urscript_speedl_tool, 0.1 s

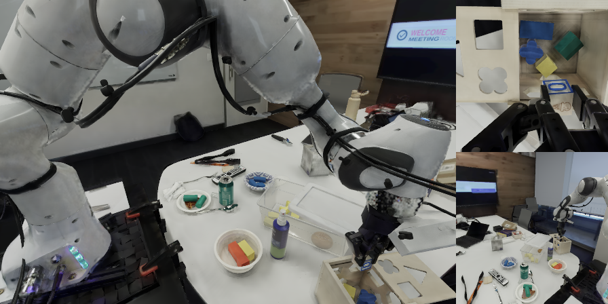R 319 470 350, 0 100 0, -98 0 -18, 29. Camera 652, -1 46 89, 100 2 0

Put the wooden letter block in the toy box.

speedl(in_tool([0.000, 0.001, 0.115, 0.00, 0.00, 0.00]), a=5)
rq_move(255)
